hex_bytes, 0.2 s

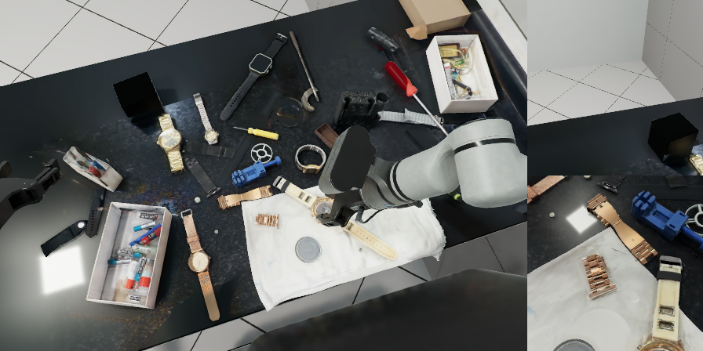R 118 667 201, -35 93 11, 38 3 93, 42. L -337 504 205, -1 58 81, 100 -3 4, 63. Camera 703, 0 93 36, 100 0 0

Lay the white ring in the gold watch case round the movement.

8F582A749804801809577800800800800800800000
